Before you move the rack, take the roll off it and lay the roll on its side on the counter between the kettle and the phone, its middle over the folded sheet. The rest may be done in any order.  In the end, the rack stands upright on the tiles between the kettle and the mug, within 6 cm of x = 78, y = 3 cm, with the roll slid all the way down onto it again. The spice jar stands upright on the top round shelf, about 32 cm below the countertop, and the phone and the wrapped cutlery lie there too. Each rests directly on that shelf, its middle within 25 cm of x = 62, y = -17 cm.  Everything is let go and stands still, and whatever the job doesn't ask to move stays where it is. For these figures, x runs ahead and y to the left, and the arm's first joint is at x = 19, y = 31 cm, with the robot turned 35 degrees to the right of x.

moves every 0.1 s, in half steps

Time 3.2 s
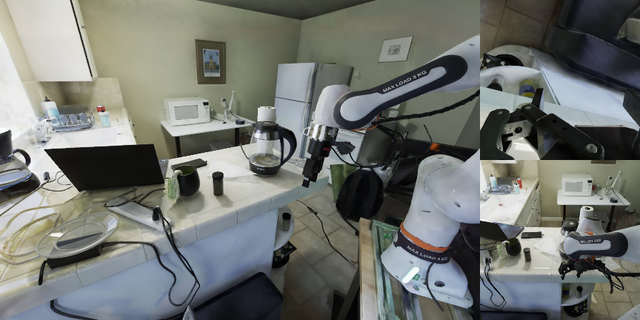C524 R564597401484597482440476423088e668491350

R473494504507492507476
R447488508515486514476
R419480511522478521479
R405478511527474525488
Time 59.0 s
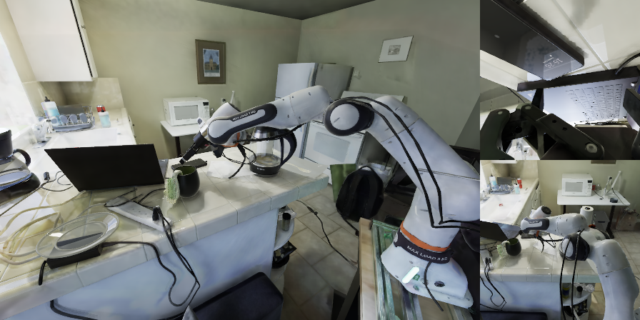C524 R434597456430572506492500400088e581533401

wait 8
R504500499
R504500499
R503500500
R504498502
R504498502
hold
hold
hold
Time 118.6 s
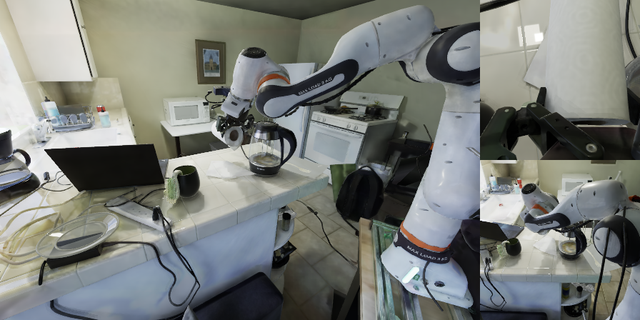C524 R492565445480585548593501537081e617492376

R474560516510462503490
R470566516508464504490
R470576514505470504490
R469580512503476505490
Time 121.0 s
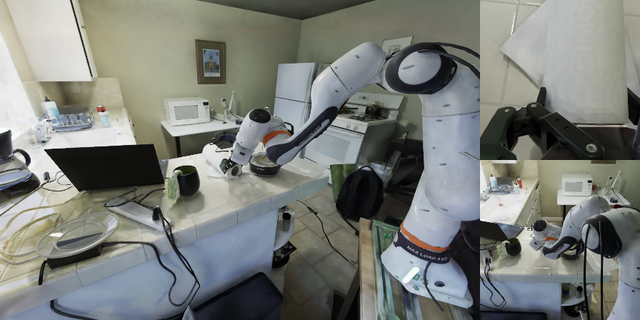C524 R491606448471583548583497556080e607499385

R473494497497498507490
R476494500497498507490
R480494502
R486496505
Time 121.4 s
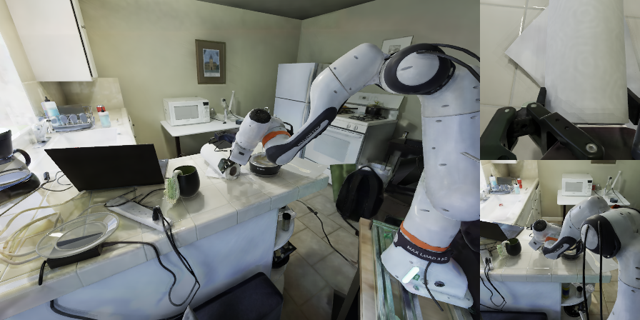C524 R489605448469582547582499557080e606499386

R491498501
R496498501
hold
hold
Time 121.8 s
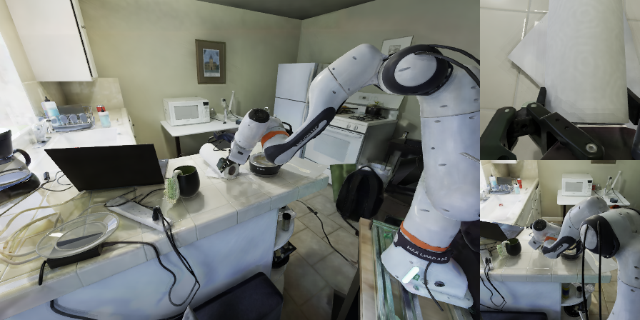C524 R488605448468582547583500556080e606500386

hold
hold
hold
hold
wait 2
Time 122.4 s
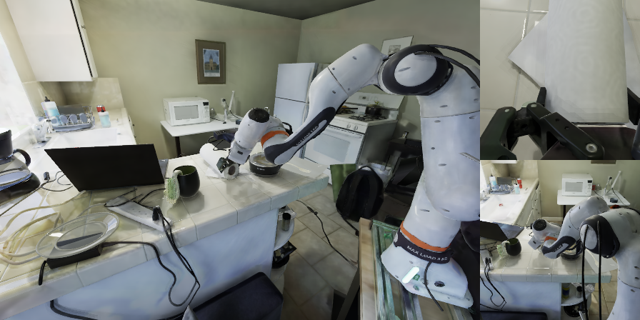C524 R488605448468583547583500556080e606500386

hold
hold
hold
hold
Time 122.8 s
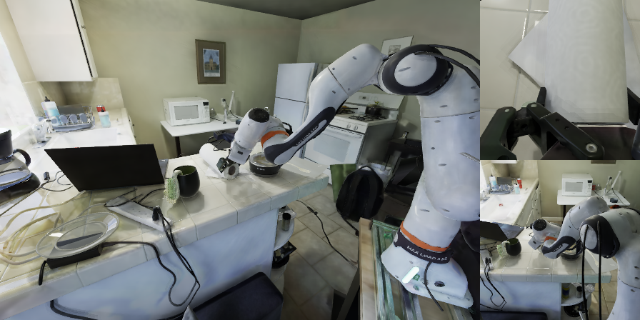C524 R488605448468583546582500557080e606500386

hold
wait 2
R503500498500500500514
R503500498500500500508
R503500498500500500508
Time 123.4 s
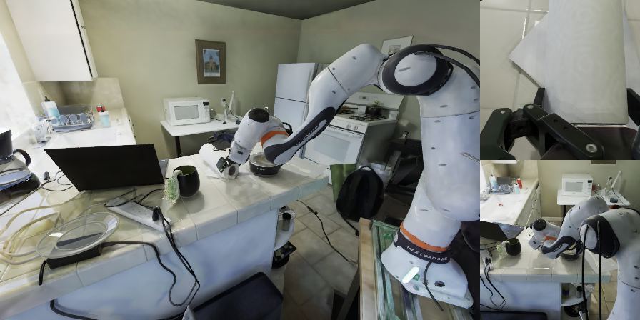C524 R488605448468583546582500557087e606500386

hold
hold
hold
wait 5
R500466500
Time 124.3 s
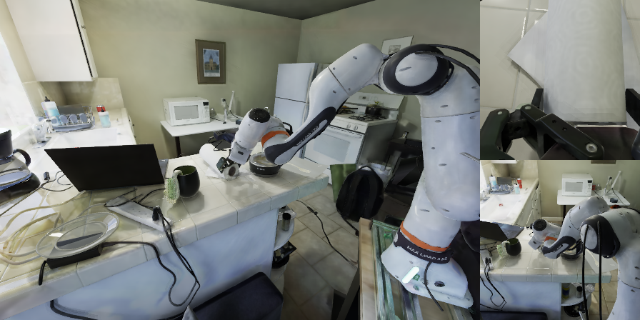C524 R488605448468583546582500557088e606499385

R498434501
R502400499500502500500
R506378498499506498500
R514366488496516498500
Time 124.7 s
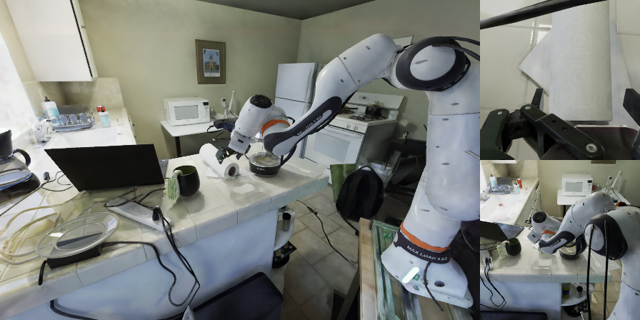C524 R488591447467582546583502555088e611496382

R518364480494526499500
R523376467491536501500
R526390457488544504500
R528406456485550503500
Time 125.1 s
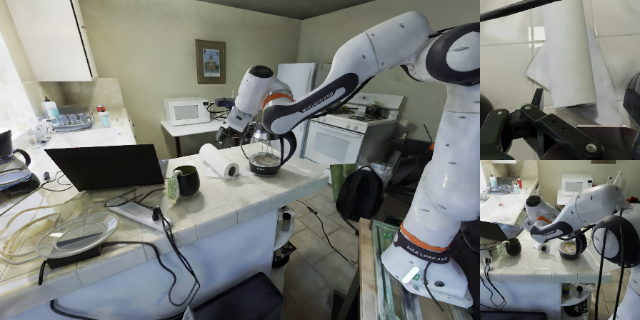C524 R492572442474584548591505541088e618491375

R527414459482554506500
R526422472481556508500
R526428484480556509500
R526438499478556511500
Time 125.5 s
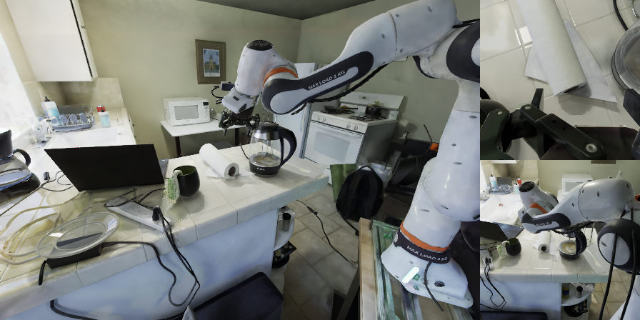C524 R497560437483587546598511515088e622490370

R525444507476554512500
R524452520478554513500
R526456530476554515500
R529460541474554516500
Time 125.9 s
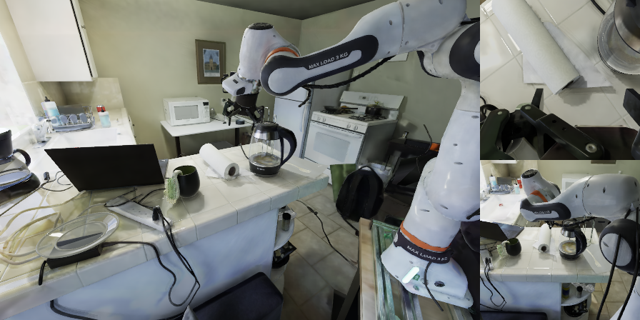C524 R502552439487591539598518489088e623489370

R531464547474552516500
R530466550474552516500
R530468550474552516500
R529468551473552517500
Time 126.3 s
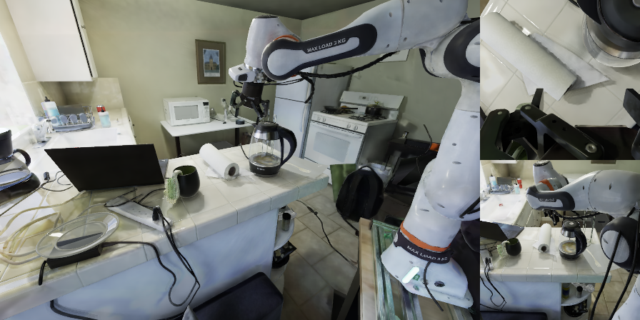C524 R508547445488594530590523463088e624489372

R529468551473550517500
R529468551473550517500
R529468551473550514500
R529468551473550514500
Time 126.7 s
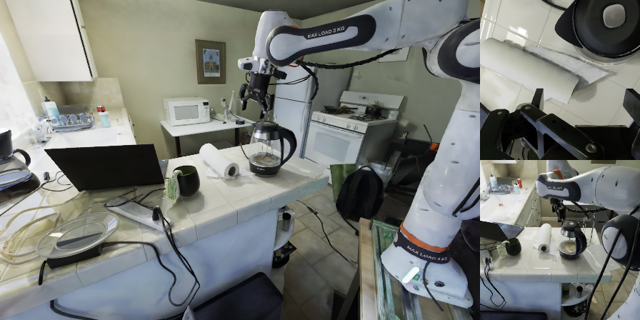C524 R514543452485597521576525440088e625489373

R526468550472550515500
R523470553472550515500
R524472554472550515500
R522472555472550515500
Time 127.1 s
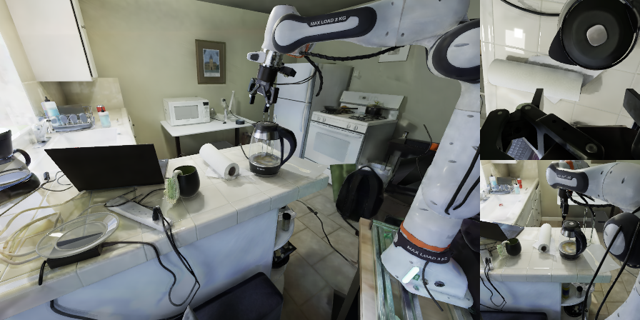C524 R520538459480597513557522421088e626489375

R520474557472550515500
R522474558472550515500
R520476559473550514500
R521480561474552516500
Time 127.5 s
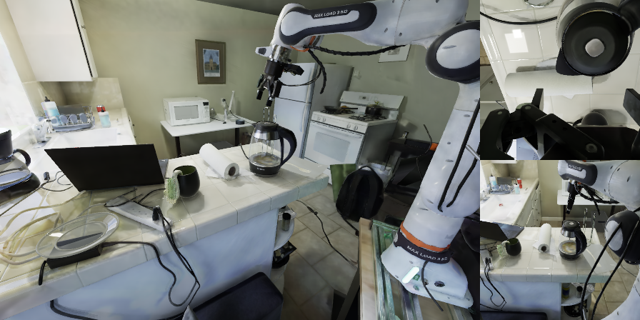C524 R525533466473596506534515407088e627489378

R521482561477552516500
R521488561480552517500
R521492564483552517500
R519496568486554518500
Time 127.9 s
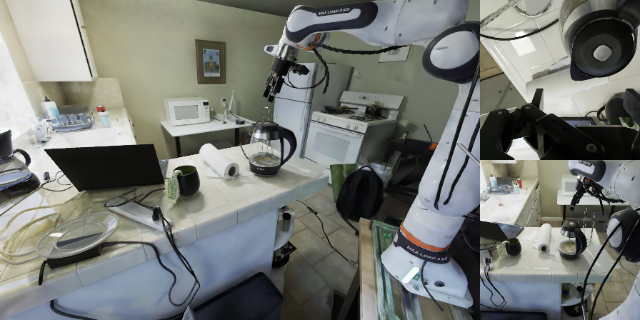C524 R530531474466594504509508401088e628490379

R517500569490554517500
R517508569493556517500
R519516568496556518500
R521520564498556518500
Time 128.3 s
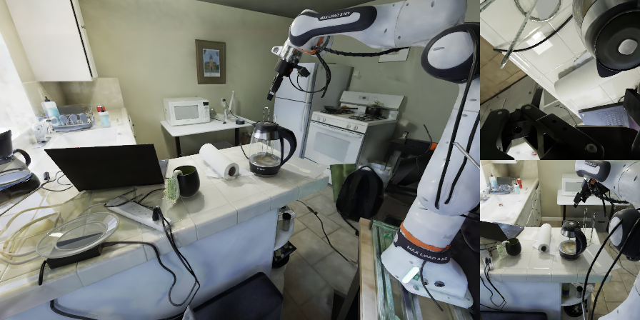C524 R533531484460591512482505402088e630489380

R526522560501556519500
R527524559503556518500
R529524555503554515500
R523520540503540510500
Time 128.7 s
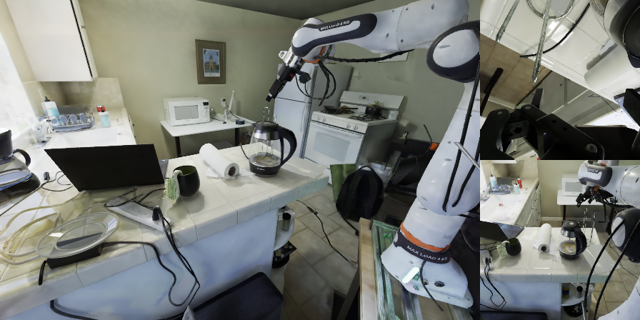C524 R536534493456587523456502410088e632489378

R524518537503536508500
R521516537505534507500
R522514538505534504500
R520514532504528502500
